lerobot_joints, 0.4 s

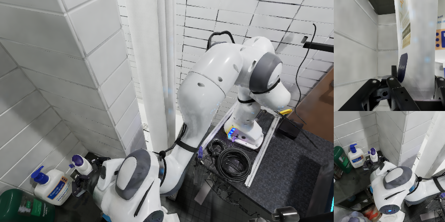R joints 68 36 15 -86 -81 109 115, 336 703 287, 90 5 -43, -5 100 1, 39. Camera -18 690 838, 40 -50 -76, -78 -62 0
{"j1.pos": 68.2, "j2.pos": 36.0, "j3.pos": 15.1, "j4.pos": -86.0, "j5.pos": -81.1, "j6.pos": 108.5, "j7.pos": 115.5, "grip.pos": 46}

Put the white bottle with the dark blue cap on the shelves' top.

{"j1.pos": 69.4, "j2.pos": 37.4, "j3.pos": 13.9, "j4.pos": -84.4, "j5.pos": -82.6, "j6.pos": 107.4, "j7.pos": 115.7, "grip.pos": 1}
